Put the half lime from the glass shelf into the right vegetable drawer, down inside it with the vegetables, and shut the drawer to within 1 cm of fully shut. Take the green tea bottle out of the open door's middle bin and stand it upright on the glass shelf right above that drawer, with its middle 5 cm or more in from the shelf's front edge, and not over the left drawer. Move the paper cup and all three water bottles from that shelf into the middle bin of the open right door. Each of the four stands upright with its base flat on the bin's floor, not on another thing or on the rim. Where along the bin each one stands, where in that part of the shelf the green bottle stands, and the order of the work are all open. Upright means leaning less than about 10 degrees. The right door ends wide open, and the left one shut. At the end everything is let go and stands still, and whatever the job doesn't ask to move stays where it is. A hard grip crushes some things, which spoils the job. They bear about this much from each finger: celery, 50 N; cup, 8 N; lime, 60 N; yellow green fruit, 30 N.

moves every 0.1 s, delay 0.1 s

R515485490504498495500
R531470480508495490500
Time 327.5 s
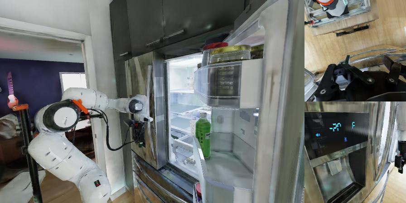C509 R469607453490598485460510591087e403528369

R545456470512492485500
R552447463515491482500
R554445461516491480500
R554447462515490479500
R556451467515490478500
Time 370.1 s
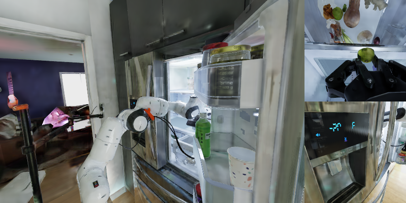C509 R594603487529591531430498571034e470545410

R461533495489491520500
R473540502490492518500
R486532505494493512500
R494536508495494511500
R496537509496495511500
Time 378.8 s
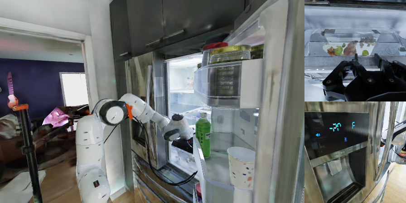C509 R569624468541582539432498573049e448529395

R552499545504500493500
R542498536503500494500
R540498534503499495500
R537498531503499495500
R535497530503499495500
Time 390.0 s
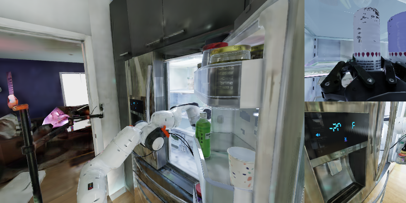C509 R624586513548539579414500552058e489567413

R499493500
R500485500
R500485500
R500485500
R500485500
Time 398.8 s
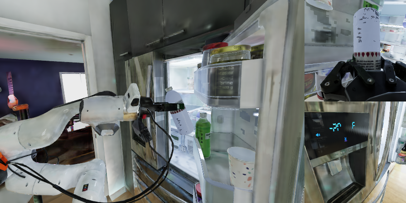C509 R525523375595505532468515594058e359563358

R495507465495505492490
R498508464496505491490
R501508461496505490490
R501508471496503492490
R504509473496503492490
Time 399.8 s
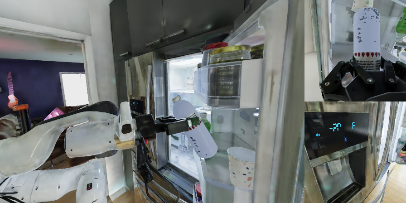C509 R529527342598490516486516598058e364569342

R527515484497502497490
R523512491496501498490
R527516494498502504490
R529519496499504509490
R525517497498505510490
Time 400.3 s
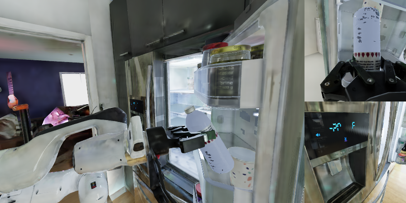C509 R537534335599489513489512599058e371568333

R526519497500507516490
R527520497502508521490
R527522498504509525490
R528525498504509528490
R526534498504511528490
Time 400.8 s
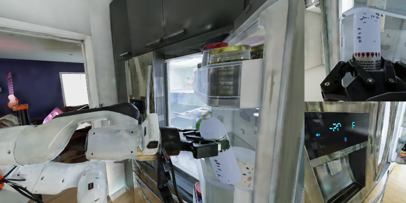C509 R545540333600507507493506600059e376552345

R523539497503511525490e537447589
R518540497503511521490
R512530498502507514490
R507523498502505509490
R503517500501502505490
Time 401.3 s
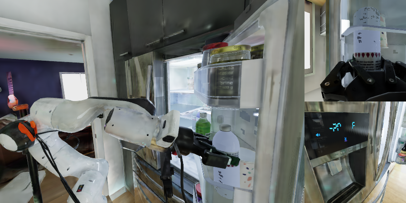C509 R551551332594533496504501600059e385536371

R500514501501501503490
R498512503
R497512503
R496513503500501502490
R496514503
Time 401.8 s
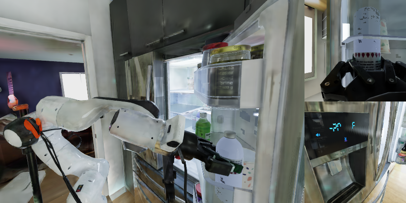C509 R553555331593536495506499600059e388534373

R496515503
R495512502
R495509502
R495506502
R495505502
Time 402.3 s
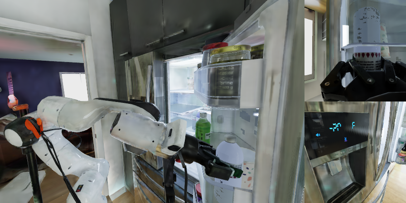C509 R553558332593538495506498600059e388533373

R495504502
R496504502
R496504503
R496504503
R496504502
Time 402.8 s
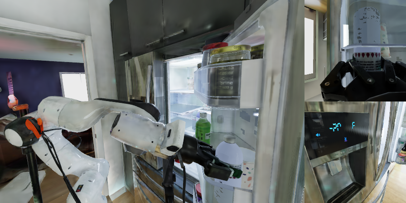C509 R552559332593537493507499600059e388534373

R497504501
R498504501
R499504500
R500504499
R500504499
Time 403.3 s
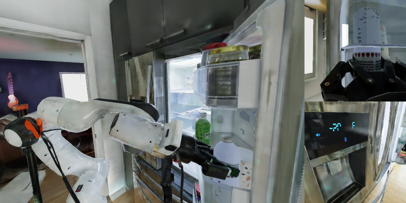C509 R552559332593536494507500600059e387534374

R501504499
R501504499
R501504499
R501504499
R501504499
R501504499
R501504499500500502517
R501504499500500502517
R501504499500500501517
R501502499500500501512
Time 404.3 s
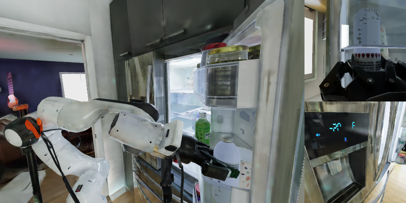C509 R551560332592538494507500600073e387534374

R502497501
R501493502
R501492502
R501492502
R501493502
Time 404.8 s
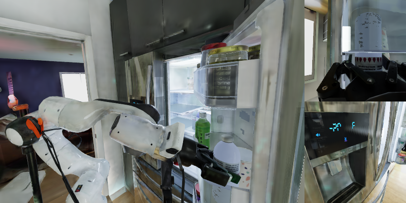C509 R552561332592539494507500600076e388534375

R500495502
R500497502
hold
R486494502
R472488503
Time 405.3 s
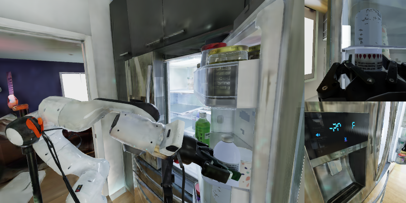C509 R552559332592538494506500600076e387534375

R473489502
R464488506500498499500
R459490511500495499500
R463494512501494500500
R466496519501488499500
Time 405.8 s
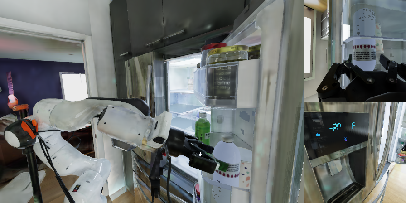C509 R542553334593537498502500600076e378540379

R470499525501483499500
R474502529501477498500
R477502532500474497500
R481502539500472496500
R484500546500472496500
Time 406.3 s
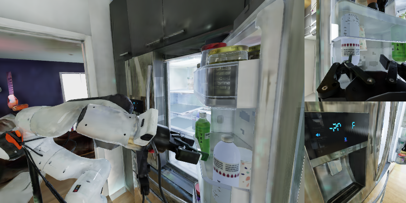C509 R532552344590537522477498597076e368548376

R490499536500480496500
R498499536499488498500
R506501537498494499500
R510504544498497501500e502499492
R510505534
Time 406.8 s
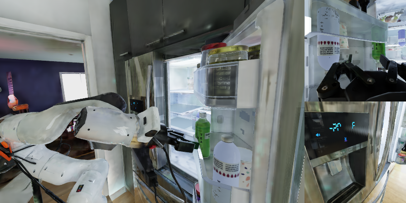C509 R530551358586536537461499592076e365552369

R513505534500503501500
R516505534500505501500
R518506537500507502500
R517506530500506501500
R517505526501506501500
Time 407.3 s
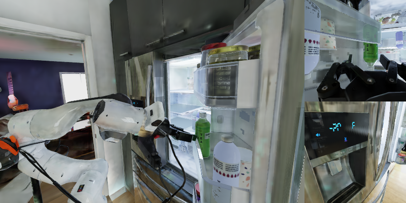C509 R534552374585539534462501593076e366550371

R516505520502506501500
R514504518502505501500
R513504515502505501500
R512503512502505500500
R511502509502505500500
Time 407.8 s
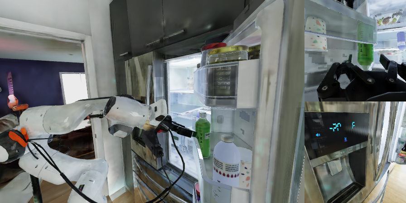C509 R538552382586541531465501594076e369547373

R510502507502504500500
R509502505502504500500
R509502504501504500500
R509501504501504499500
R508501502501504499500
